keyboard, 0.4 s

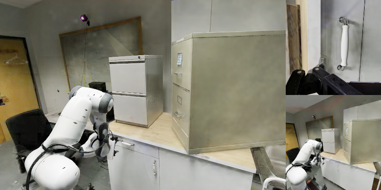R -231 701 1045, 59 38 71, -18 92 -34, 88. Camera 640, -1 24 97, 100 5 0

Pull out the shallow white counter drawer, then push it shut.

> x1
